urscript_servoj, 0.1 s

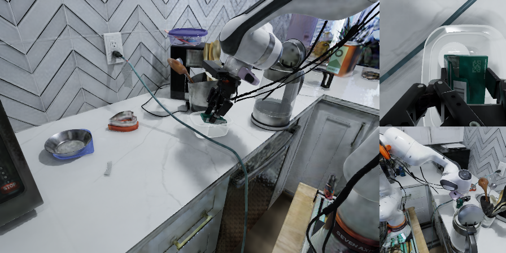R joints -27 -8 7 -139 36 133 83, 491 -95 72, 24 35 -91, 79 -61 -2, 51. Camera 146 523 454, 49 -70 -52, -80 -59 5
servoj([-0.4687, -0.1457, 0.1224, -2.4249, 0.6236, 2.3129, 1.4500])
rq_move(108)

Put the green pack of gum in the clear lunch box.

servoj([-0.4665, -0.1564, 0.1267, -2.4474, 0.6258, 2.3442, 1.4482])
rq_move(109)
